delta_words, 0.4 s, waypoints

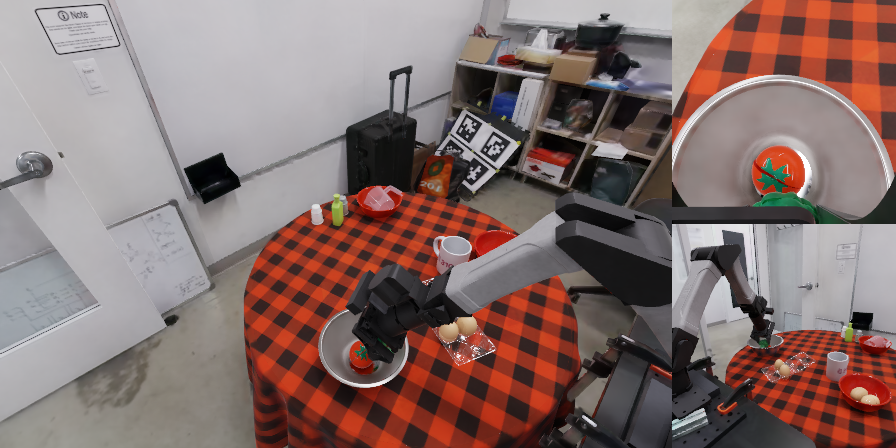R 61 671 396, -55 80 24, 42 2 91, 54. Camera 747, -3 63 78, 100 5 0

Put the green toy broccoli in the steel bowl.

R left 1 down 15 away 3 cw 1 tipright 1 close 41
